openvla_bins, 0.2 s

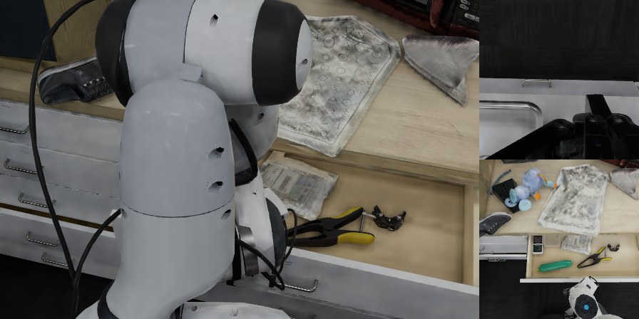R 2 222 1184, 3 61 79, -97 -17 17, 1. Camera 925, -1 -69 -72

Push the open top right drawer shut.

128 128 128 128 128 128 0
